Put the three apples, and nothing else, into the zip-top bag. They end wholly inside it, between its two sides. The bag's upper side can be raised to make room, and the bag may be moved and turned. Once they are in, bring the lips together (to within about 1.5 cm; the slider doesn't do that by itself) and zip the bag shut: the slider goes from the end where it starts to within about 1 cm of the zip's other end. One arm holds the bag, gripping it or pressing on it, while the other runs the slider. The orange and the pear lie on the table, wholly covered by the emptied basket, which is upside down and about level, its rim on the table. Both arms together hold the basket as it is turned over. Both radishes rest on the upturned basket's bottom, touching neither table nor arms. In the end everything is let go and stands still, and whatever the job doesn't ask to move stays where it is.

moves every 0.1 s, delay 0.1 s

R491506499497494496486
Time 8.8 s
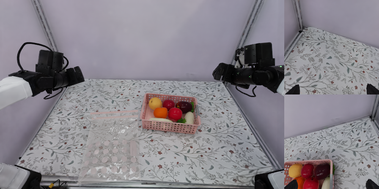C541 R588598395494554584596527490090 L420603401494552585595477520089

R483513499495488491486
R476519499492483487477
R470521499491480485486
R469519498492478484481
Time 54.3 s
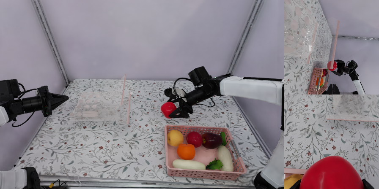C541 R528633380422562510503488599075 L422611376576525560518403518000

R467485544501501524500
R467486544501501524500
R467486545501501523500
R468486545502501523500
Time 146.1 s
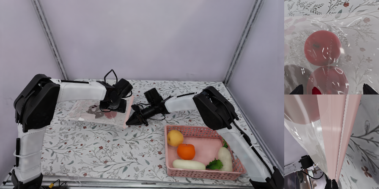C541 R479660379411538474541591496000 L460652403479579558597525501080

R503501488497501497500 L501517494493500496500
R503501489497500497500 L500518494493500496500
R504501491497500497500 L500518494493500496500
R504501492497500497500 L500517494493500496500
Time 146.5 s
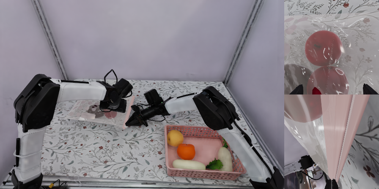C541 R479660378411538474540591497000 L460652403479579558597525501080

R505501492496500496500 L500518494493500496500
R505502492496500496500 L500518494493500496500
R504501493497500496500 L500518494493500496500
R504501494497500497500 L500518494493500496500
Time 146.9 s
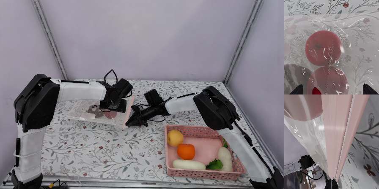C541 R479660377412539474541591496000 L460652403479579558597525501080

R503501497498500498500 L500518494493500496500
R502502499 L500518494493500496500
R502502501 L500517494493500496500
R501502501 L500518494493500496500
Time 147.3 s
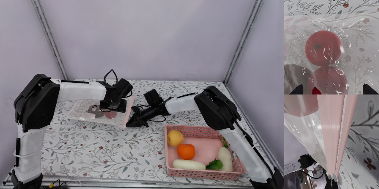C541 R479660376412540473543590495000 L460652403479579558597525501080

R501501501 L500518494493500496500
R512495504 L500505494493500496500
R522489508 L500493494493500496500
R526475510 L500481493493500496500
R525461514 L500469494493500496500
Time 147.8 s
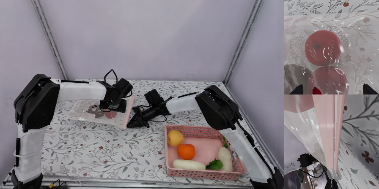C541 R483661373415543471548587490000 L459652402479581555597526500080

R518441519504500504506 L499453493496500495500
R509417522509499509506 L498439493500499494500
R500419520512498512515 L502444498503499492500
R494431519514497513514 L505449502506499491500
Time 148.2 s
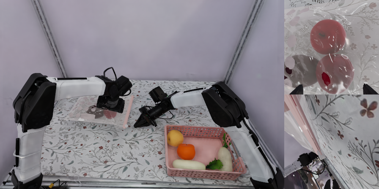C541 R490652375417547470553583484010 L456645397475584547595530497080

R497444514513497511509 L505446500507499490500
R499451513512498509500 L502441496507499490500
R500447513513498509500 L501431493507499490500
R500443513516499509522 L500421491508500489500
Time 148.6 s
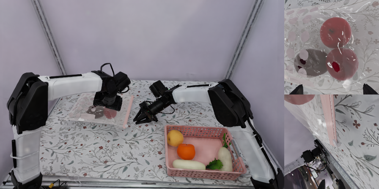C541 R491650373419549468556581484015 L454640395474585546595531497080

R499442513519499508522 L500420489508500489500
R500446512520500507514 L498425485507500490500
R498454513518500508500 L500443489506500491500
R500460510518500506522 L504458493506500491500
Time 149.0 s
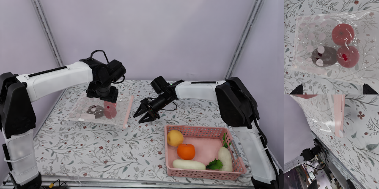C541 R493643373420553471558581489037 L452624391475584548596529498080

R503464507517500503522 L506470498506500491500
R506465502518499501534 L509474501506500491500
R506461499520499500520 L510473503507500490500
R510462494522498498523 L511473503507500490500
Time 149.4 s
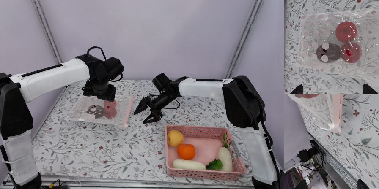C541 R498640370425561476564576494079 L451622390475585547596529499080

R514465491523497496511 L510474504507500490500
R521470489524496493508 L507479503506500492500
R526474488525496491500 L505488503504500495500
R519478495521497494500 L504498503
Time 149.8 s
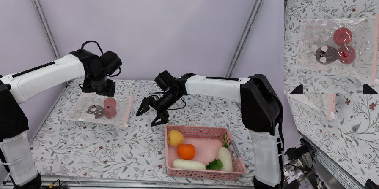C541 R506637362436574482575566506089 L452615390481583552598522500080

R520479496521496494500 L504503504
R522481497522495493500 L503504503
R519483498520495494500 L502504502
R522481496520494494500 L501505502
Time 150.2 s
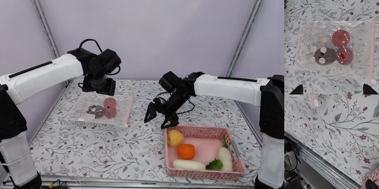C541 R516636355448584487583553515089 L453615391482583553598521501080

R523479497521493494500 L500505501
R522482499519494495500 L500505501
R524484498519493494500 L500505501
R525486498519492493500 L500505500
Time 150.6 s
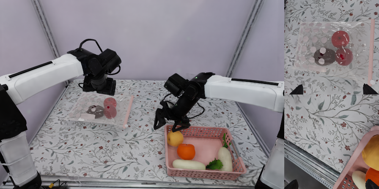C541 R525635350458591493587542524089 L453615391482583553598520501080

R523489500518493494500 L499504500
R525490500518492493500
R524491502518492494500
R522493502517492494500
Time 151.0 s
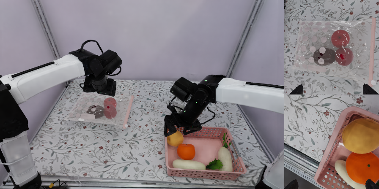C541 R536637344472596498590527534089 L453616391482583552598521500080

R512491507515494498500
R507490510514494499500
R503491512513495500500
R503492510512495501500
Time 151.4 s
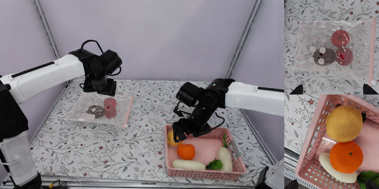C541 R544638341482598503590515541089 L453616391482583552598521500080

R501491510512495502500
R499489511512496503500
R496489513511497504500
R495490513511497504500
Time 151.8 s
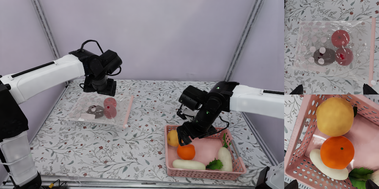C541 R548638340486599506589510544089 L453616391482583552598521500080

R494490513510497504500
R494490512510497504500
R492489514509497505500
R490489514509498506500
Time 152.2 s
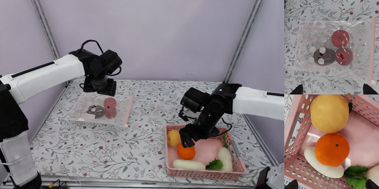C541 R551639339489599508589506546089 L453616391482583552598521500080

R487489515508498507500
R486489516508499507500
R485489516508499508500
R485488516508499508500
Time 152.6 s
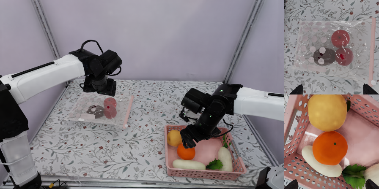C541 R551639339490599508589505546089 L453616391482583552598521500080

R485489515507499508500
R486490514507499507500
R488492512506500506500
R491493510504500504500
